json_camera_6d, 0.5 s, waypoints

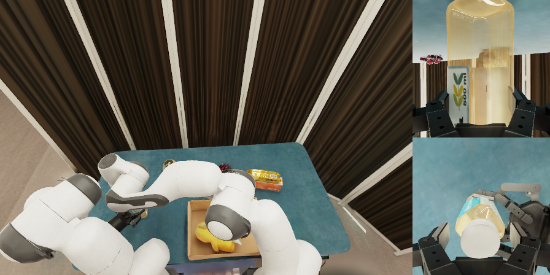R -354 302 951, 1 66 75, -44 68 -59, 68. L -358 362 1027, 55 -44 71, -83 -42 38, 57. Camera 1107, -1 -66 -75
{"right": {"position": [-0.354, 0.302, 0.951], "rotation": [0.900, 0.320, -0.298, -0.437, 0.677, -0.593], "gripper": 0.068}, "left": {"position": [-0.358, 0.362, 1.027], "rotation": [-0.134, 0.794, 0.593, -0.826, -0.420, 0.376], "gripper": 0.057}}

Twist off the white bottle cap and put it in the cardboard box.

{"right": {"position": [-0.359, 0.302, 0.953], "rotation": [0.900, 0.322, -0.295, -0.436, 0.677, -0.593], "gripper": 0.068}, "left": {"position": [-0.359, 0.362, 1.026], "rotation": [-0.133, 0.796, 0.590, -0.824, -0.420, 0.380], "gripper": 0.017}}
